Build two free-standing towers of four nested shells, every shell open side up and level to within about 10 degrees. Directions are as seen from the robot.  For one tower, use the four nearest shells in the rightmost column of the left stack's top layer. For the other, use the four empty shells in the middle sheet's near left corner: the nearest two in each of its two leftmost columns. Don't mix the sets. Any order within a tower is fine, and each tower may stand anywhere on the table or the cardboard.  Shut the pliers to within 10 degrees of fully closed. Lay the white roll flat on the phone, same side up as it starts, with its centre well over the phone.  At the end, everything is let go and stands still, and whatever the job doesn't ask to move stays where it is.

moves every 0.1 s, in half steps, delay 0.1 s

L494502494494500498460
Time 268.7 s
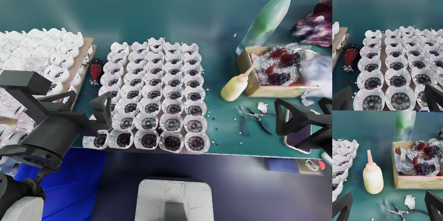C566 R575558281503535594600498497089e563548122 L456560289507536593600501493090e450549130

R496502498 L487506487488502499460
R496502496 L475510477478504497460
L468512470470504495471
L462514466466504496487
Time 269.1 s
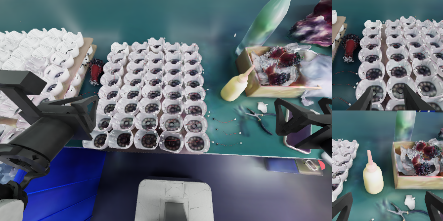C566 R575558281503535594600498497089e563548122 L452562286508548587600498492033e448549130

L466512466464504494500
L466512464464504494500
L464508468466504496500e265450526
L460512464464508496500e206416539
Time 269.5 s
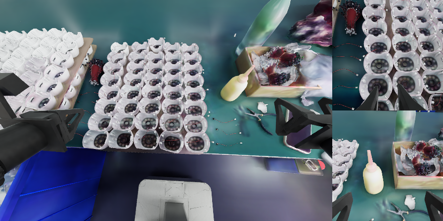C566 R575558281503535594600498497089e563548122 L446565279512567573599491492024e440549132

L452522452452510496500e178384554
L441530437440510495500e165356571
L430536425428510494500e158330587
L424538418420512494500e153300605
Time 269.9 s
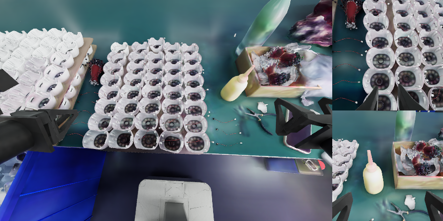C566 R575558281503535594600498497089e563548122 L443565277515572568599487491024e418544135

L417542408412512494500e156274621
L415542408414512496500e180270622
L415542408416512496500e202268623
L418544418428510500500e231272613
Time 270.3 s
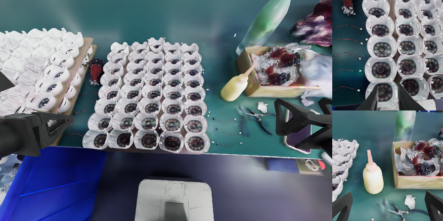C566 R575558281503535594600498497089e563548122 L440567274520579558598482490024e399535139

L422546428442508501500e257276604
L425554438460506504500e286284587
L429562449476504505500e315298571
L438556457484502507500e343316568
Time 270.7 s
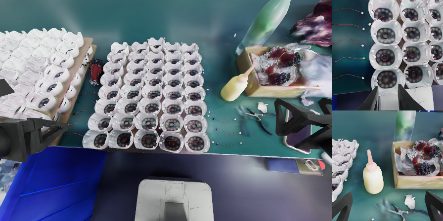C566 R575558281503535594600498497089e563548122 L436570270523584548597480489024e381522144

L446558465492502506500e373342556
L455556474500502506500e404372543
L465548480504502506500e432404533
L475540483e459438522
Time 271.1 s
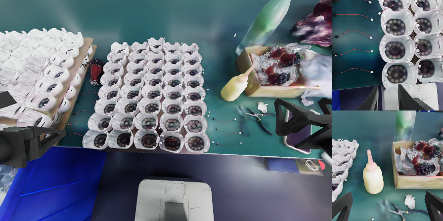C566 R575558281503535594600498497089e563548122 L430576267521585548598482489024e368508148

L487528489
L498514498
L502512502
L502512502
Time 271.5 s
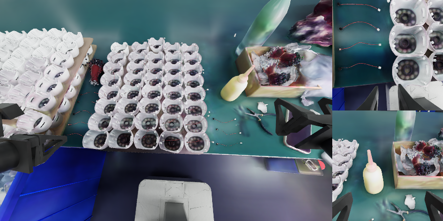C566 R575558281503535594600498497089e563548122 L427582265520586547598484488024e363501151

L500510502
L498504502
hold
hold
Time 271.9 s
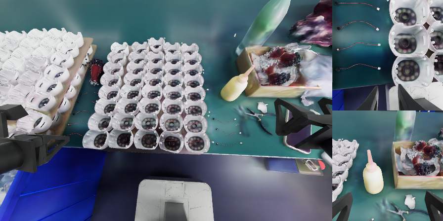C566 R575558281503535594600498497089e563548122 L427583265520586547598484488024e364502151

hold
L508514508
L517528513500502498500
L521536521502504498500
L519538529502504500500
L511538525
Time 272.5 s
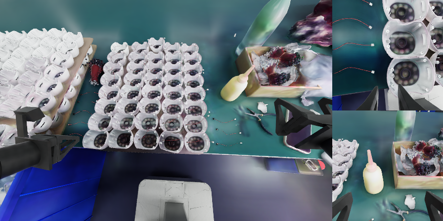C566 R575558281503535594600498497089e563548122 L431590267521586547598483486024e366507154

L507536518
L500524508
L502516500
L500506500500500500476
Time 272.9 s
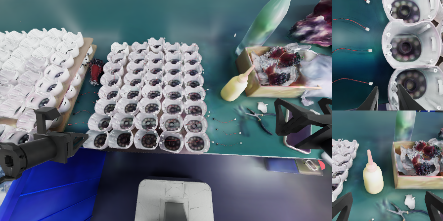C566 R575558281503535594600498497089e563548122 L432597269521586547598484486024e369512156

L500502500500500498476
L500500500500500498490
hold
hold
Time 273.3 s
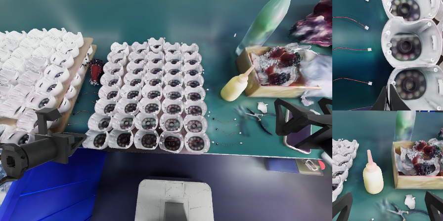C566 R575558281503535594600498497089e563548122 L432597269522586547598483486004e369512156

hold
L498484496
L496470490
L495446488
L496432490
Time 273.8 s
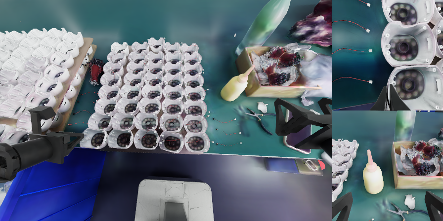C566 R575558281503535594600498497089e563548122 L432593269522585548597482486004e368510155

L504438492
L511454489
L533480486498498502497
L545498488498494500497
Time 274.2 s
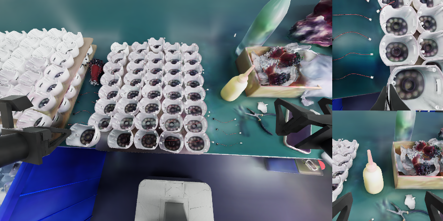C566 R575558281503535594600498497089e563548122 L432581269521585548598484487004e365505154

L552504489500494496497
L538496500502494498497
L518494503e504510510
L516496503e501504512
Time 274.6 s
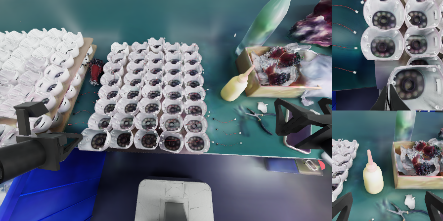C566 R575558281503535594600498497089e563548122 L441582266520585548598482491004e369512153

L512498503500498502497
L516500503
L520502499500498498497
L518502497500498500497
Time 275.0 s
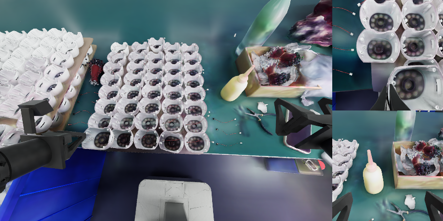C566 R575558281503535594600498497089e563548122 L443582266519585548598483492004e370513154

L514500499
L516500501500498500497e504508506
L508500500
hold
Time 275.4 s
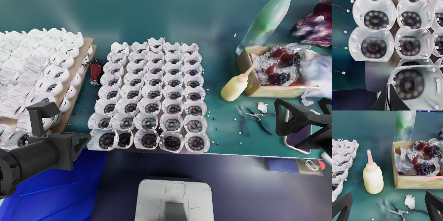C566 R575558281503535594600498497089e563548122 L446583266518586548598483493004e372516154

L498496502
hold
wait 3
L505500516
L512500531500498498497
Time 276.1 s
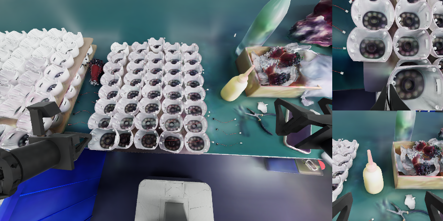C566 R575558281503535594600498497089e563548122 L447582266518586549598483493004e373517155

L519496553
L519496559500498496497
L521496555
L510494536e500506538
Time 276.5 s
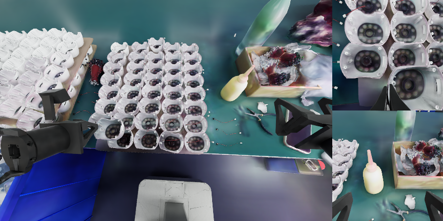C566 R575558281503535594600498497089e563548122 L450582275519586548598482494004e376522161

L509498528500500498497e494498534
L503502526
L501500530500498500497
L507498522
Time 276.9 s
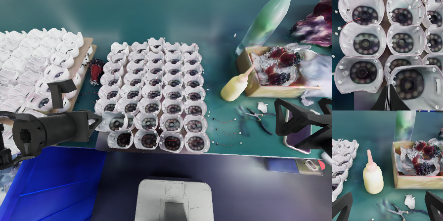C566 R575558281503535594600498497089e563548122 L451582279520586548598481494004e377524167

L508508510e493494520
L506514502e487488519
L498512504
L489508513
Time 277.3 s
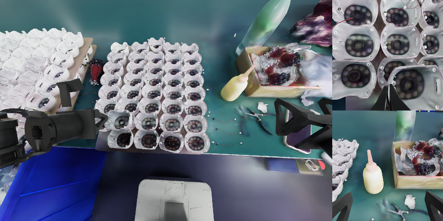C566 R575558281503535594600498497089e563548122 L454584281522586547597478495004e377525170

L498512506
L502512500
L502508500e494494506
Le492492506
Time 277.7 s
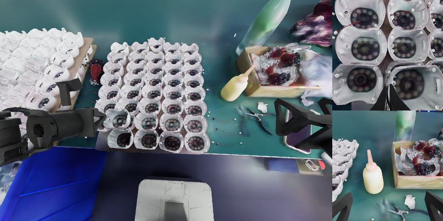C566 R575558281503535594600498497089e563548122 L452586282519586548598480496004e377524171

hold
L496498504
hold
hold
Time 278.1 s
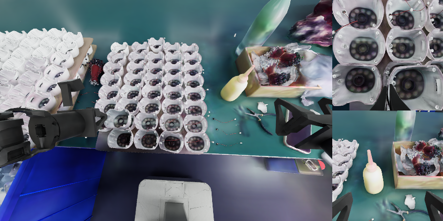C566 R575558281503535594600498497089e563548122 L453586283520586548598480495004e376524171

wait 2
L498510496500500498497
L498520494
L496522492
L497518488
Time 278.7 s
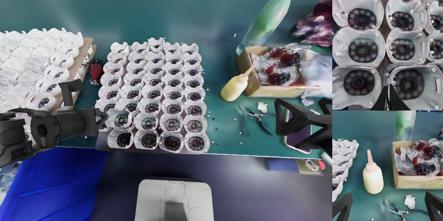C566 R575558281503535594600498497089e563548122 L452587283521585549598479495004e376524171

L499510488
L500510494
L498510502500504500497
L500506508
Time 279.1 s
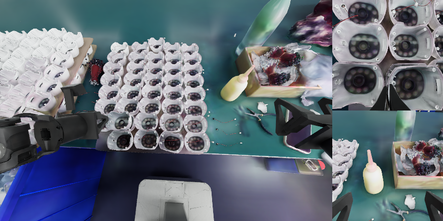C566 R575558281503535594600498497089e563548122 L452589282521585548598479495004e376524170

L496506504
L498506500498502502497
L500506496498502502519
L500504498500502500519
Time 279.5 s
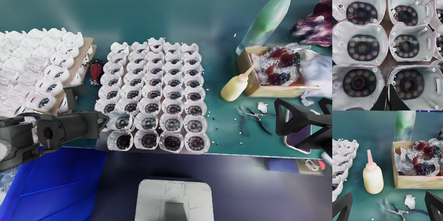C566 R575558281503535594600498497089e563548122 L452590283522585548598479494006e376524171

L500504498500502500514
L498502496
L498502496
hold
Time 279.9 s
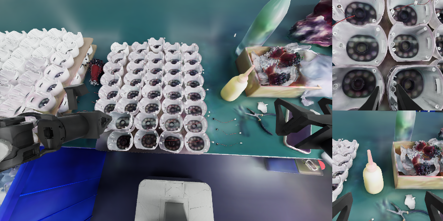C566 R575558281503535594600498497089e563548122 L452591283522585548597479493021e376524171

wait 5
L500486498
L500474496
L502460492
L502454490
L502474466
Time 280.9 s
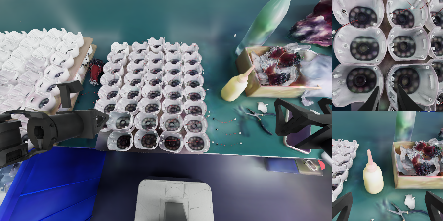C566 R575558281503535594600498497089e563548122 L452585282522585548598479493021e374522171

L501496448
L501512440
L500510458498500502500
L499512476500500504500
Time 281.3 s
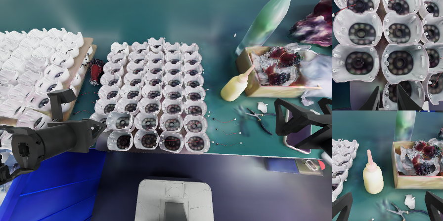C566 R575558281503535594600498497089e563548122 L452584273522585547598479493021e371517166

L499512486
L499516486502502502500
L501516486
L501514486
